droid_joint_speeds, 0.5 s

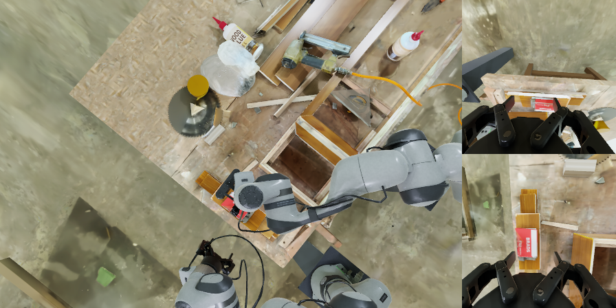R joints 37 44 15 -74 -8 119 49, 502 258 156, 0 6 -100, 2 -100 -6, 88. L joints -6 10 35 -130 -33 119 -41, 448 455 150, 1 -44 -90, 100 3 0, 88. Camera 583 227 1494, 5 -5 -100, -77 -64 0

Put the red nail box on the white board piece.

[-0.12, -0.43, 0.04, -0.49, 0.08, 0.06, -0.05, 0.00, 0.00, 0.00, 0.00, 0.00, 0.00, 0.00, 0.00, 0.00]
